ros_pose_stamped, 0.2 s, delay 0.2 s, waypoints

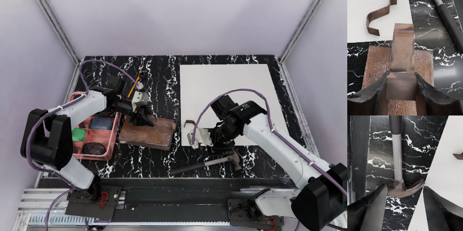R 188 -148 136, -10 33 -94, 95 32 1, 47. L 282 109 132, -5 -93 -36, -100 1 9, 29. Camera -107 -28 852, 50 7 -86, 11 -99 -1
right_pose: {position: {x: 0.1881, y: -0.1480, z: 0.1356}, orientation: {x: -0.574, y: -0.800, z: -0.105, w: 0.137}}
right_gripper: {position: 0.0473}
left_pose: {position: {x: 0.2819, y: 0.1092, z: 0.1320}, orientation: {x: 0.598, y: -0.569, z: 0.368, w: 0.428}}
left_gripper: {position: 0.0293}

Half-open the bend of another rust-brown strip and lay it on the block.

right_pose: {position: {x: 0.1863, y: -0.1496, z: 0.1351}, orientation: {x: -0.578, y: -0.798, z: -0.104, w: 0.137}}
right_gripper: {position: 0.0479}
left_pose: {position: {x: 0.2771, y: 0.1090, z: 0.1147}, orientation: {x: 0.548, y: -0.591, z: 0.406, w: 0.432}}
left_gripper: {position: 0.0004}
